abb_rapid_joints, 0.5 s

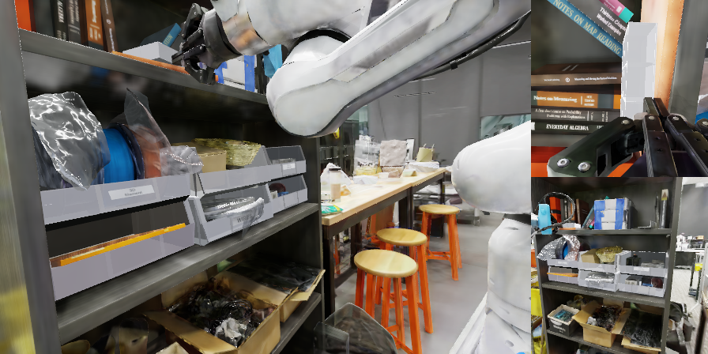R joints -26 -60 56 -149 1 195 -45, 453 335 798, 98 17 -4, -4 -1 -100, 4. Camera -25 541 624, 76 -64 -11, -65 -76 -5
MoveAbsJ [-26.1,-59.6,55.9,-149.5,0.8,194.5,-44.8], vmax, fine, tool0;
g_MoveTo 3.8;

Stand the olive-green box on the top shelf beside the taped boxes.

MoveAbsJ [-14.8,-63.3,47.9,-161.9,6.9,194.5,-41.4], vmax, fine, tool0;
g_MoveTo 67.7;
